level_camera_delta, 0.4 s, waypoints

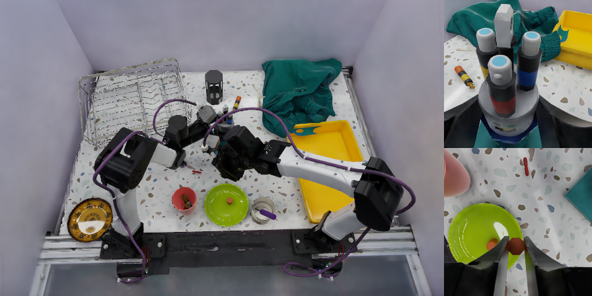R 1 838 381, -61 76 22, 34 0 94, 19. L 8 836 567, 85 3 53, 53 0 -85, 60. Camera 961, 0 87 49, 100 0 0

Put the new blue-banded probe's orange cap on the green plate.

R480550447498492488481 L500500500500500500459
